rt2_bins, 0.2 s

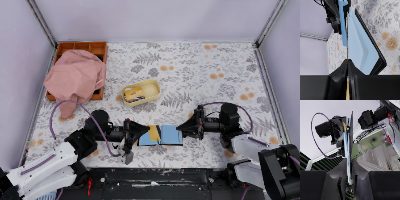R 157 -88 170, 11 99 -11, -50 -4 -87, 8. L 146 35 186, 0 -98 -22, -47 19 -86, 0. Camera -173 8 964, 50 2 -87, 1 -100 -2

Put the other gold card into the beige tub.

0 127 128 128 128 129 129 255 127 127 128 128 128 128 255
